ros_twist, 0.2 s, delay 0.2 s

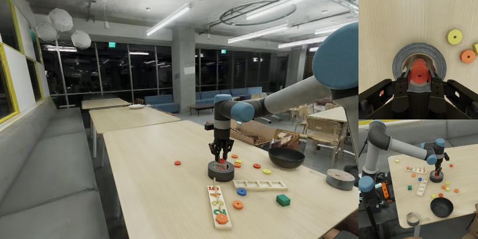R 600 -129 92, 0 0 -100, -34 -94 0, 33. Camera 195 563 477, 68 -69 -24, -72 -70 -3

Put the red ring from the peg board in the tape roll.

twist: {linear: {x: 0.000, y: 0.000, z: -0.037}, angular: {x: 0.00, y: 0.00, z: 0.00}}
gripper: {position: 0.000}
